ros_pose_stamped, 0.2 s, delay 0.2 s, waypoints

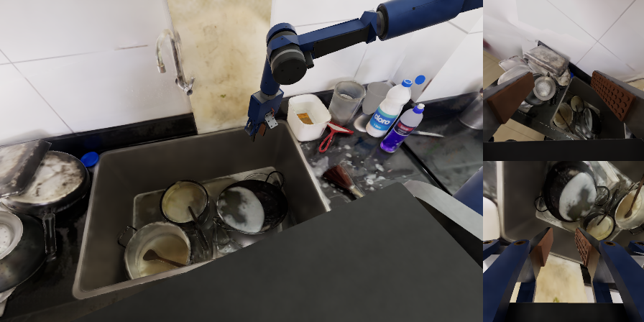R 468 -258 171, 15 5 -99, -26 96 1, 32. L 328 520 484, 80 -2 -60, 27 -88 40, 75. Base. Head -21 55. Camera 17 -23 730, 54 -21 -81, -38 -92 -1
right_pose: {position: {x: 0.4677, y: -0.2579, z: 0.1713}, orientation: {x: -0.132, y: 0.988, z: 0.013, w: 0.078}}
right_gripper: {position: 0.0323}
left_pose: {position: {x: 0.3284, y: 0.5201, z: 0.4837}, orientation: {x: 0.868, y: 0.218, z: 0.429, w: 0.121}}
left_gripper: {position: 0.0754}
base: {forward: 0.0000, left: 0.0000, turn_left: 0.000}
head: {pan: -0.366, tilt: 0.961}

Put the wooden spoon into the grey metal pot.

right_pose: {position: {x: 0.4611, y: -0.2431, z: 0.1713}, orientation: {x: -0.143, y: 0.986, z: 0.019, w: 0.078}}
right_gripper: {position: 0.0331}
left_pose: {position: {x: 0.3284, y: 0.5196, z: 0.4840}, orientation: {x: 0.869, y: 0.219, z: 0.428, w: 0.120}}
base: {forward: 0.0000, left: 0.0000, turn_left: -0.001}
head: {pan: -0.363, tilt: 0.959}
